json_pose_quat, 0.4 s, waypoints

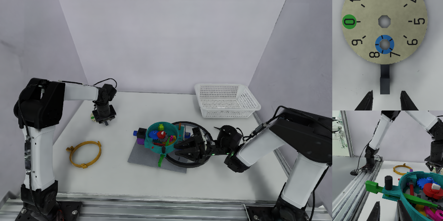R 173 -39 168, -10 99 0, 99 10 3, 23. L 443 337 37, 28 19 -94, 56 -83 0, 30. Camera -174 11 666, 75 0 -66, 2 -100 2
{"right": {"position": [0.173, -0.039, 0.168], "rotation": [0.520, -0.466, -0.531, -0.481], "gripper": 0.023}, "left": {"position": [0.443, 0.337, 0.037], "rotation": [0.052, -0.941, -0.290, -0.166], "gripper": 0.030}}

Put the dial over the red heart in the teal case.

{"right": {"rotation": [0.521, -0.466, -0.531, -0.480], "gripper": 0.022}, "left": {"position": [0.448, 0.344, 0.016], "rotation": [0.054, -0.941, -0.291, -0.163]}}
